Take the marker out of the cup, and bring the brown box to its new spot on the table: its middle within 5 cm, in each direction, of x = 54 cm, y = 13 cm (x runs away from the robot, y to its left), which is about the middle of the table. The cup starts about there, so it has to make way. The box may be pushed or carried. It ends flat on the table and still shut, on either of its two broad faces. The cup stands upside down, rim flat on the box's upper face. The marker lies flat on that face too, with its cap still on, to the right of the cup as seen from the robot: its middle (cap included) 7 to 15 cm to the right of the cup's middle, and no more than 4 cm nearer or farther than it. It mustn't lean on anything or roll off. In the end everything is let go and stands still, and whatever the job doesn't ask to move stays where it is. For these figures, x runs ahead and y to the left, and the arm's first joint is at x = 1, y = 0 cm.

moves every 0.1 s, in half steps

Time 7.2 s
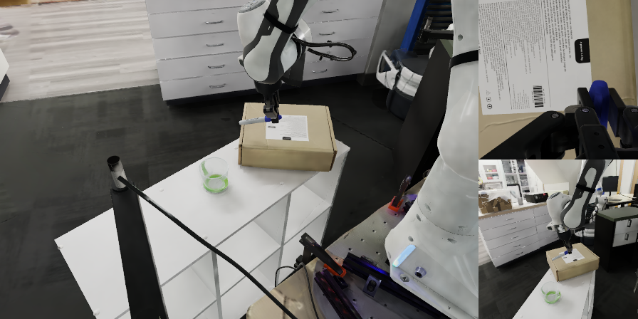C543 R531654457521598506477512403017e558504384

R591506551504558560490
R577510549504548554490
R567526548503536543490
R562542551502528534490
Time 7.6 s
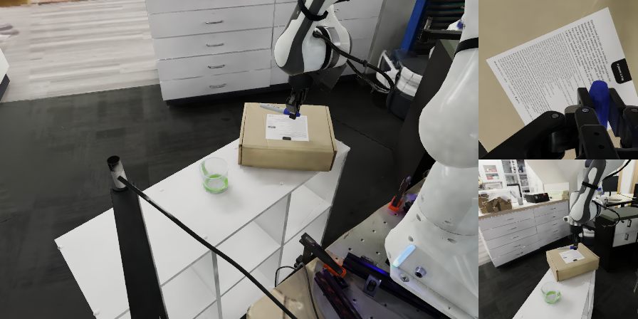C543 R545656465496600507449504414017e571504391

R548566542502516521490
R532582537500508515490
R510580528500502508490
R495570524
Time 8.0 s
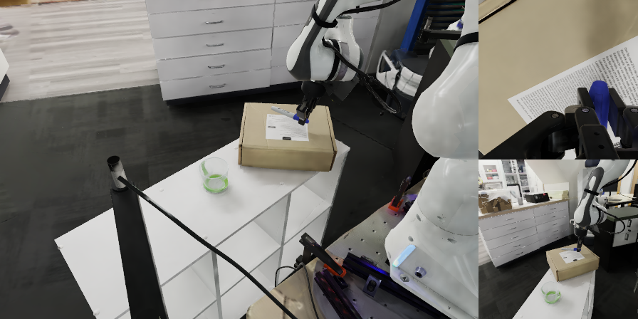C543 R552666468491599508443501418017e578510399

R488548519
R488530517
R493514517
R495506515
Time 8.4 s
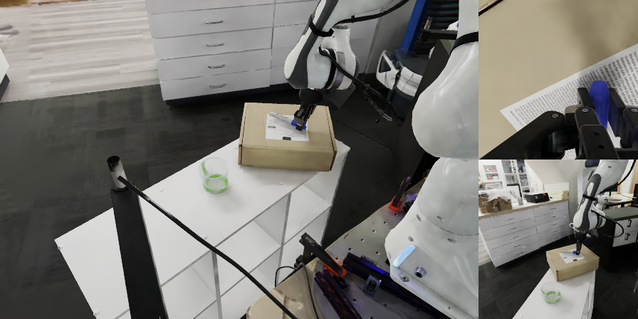C543 R551671469490599508443501418017e578514403

R498502514
R498502514
R498502512
R498502512
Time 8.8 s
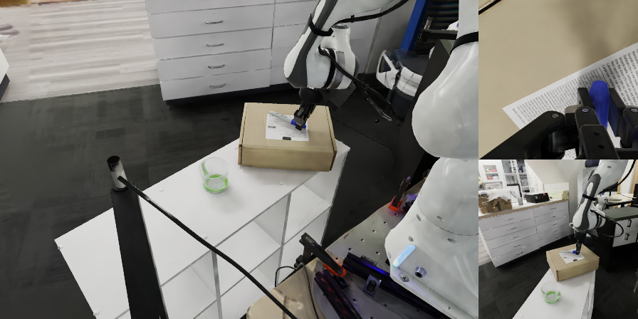C543 R551671470489599508443501418017e578514403

R499504510
R498504506
R497504501
R497502497
